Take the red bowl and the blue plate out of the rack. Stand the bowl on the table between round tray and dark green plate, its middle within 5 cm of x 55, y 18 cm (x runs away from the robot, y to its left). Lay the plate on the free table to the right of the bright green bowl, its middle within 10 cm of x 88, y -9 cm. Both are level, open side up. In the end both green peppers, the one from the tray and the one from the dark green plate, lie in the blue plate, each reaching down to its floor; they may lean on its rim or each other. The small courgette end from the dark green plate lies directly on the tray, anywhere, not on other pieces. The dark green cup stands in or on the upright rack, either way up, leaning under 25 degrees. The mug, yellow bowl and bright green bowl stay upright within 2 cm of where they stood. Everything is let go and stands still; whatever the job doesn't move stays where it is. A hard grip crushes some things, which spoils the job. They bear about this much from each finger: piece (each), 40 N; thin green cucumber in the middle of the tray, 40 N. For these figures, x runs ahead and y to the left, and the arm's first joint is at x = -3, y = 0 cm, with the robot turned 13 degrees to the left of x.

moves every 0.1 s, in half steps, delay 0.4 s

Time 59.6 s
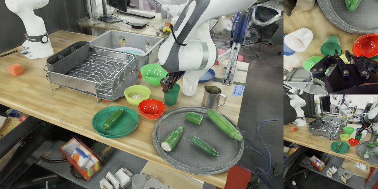C535 R525634447483594529432510427031e566495353

R503498503503498495500
R504498501501498496500
R504500501
R504500501
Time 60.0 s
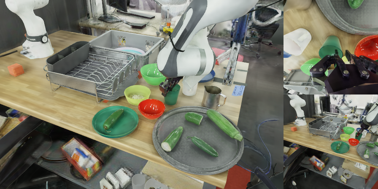C535 R525637447483594529432510427031e565498355

hold
hold
hold
hold
